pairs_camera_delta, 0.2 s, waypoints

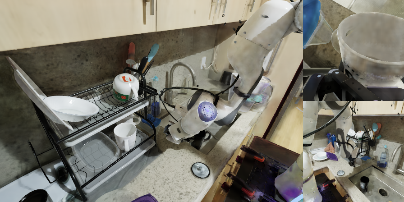R 121 197 786, -20 48 85, 92 38 1, 82. Camera 638, -1 -85 -52

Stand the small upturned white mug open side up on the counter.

position x=-3 y=-4 z=+11 rotation rx=+10.9 ry=-3.8 rz=-6.5 grip=-41
